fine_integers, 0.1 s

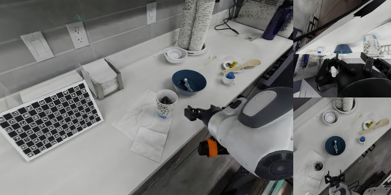R 416 208 112, 66 -49 -57, 59 80 -1, 87. Camera 268 600 567, 52 -42 -74, -63 -78 0
41617,20766,11184,6836,20910,-3718,8713

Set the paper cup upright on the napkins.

42125,24895,9594,6360,20657,-3463,8749
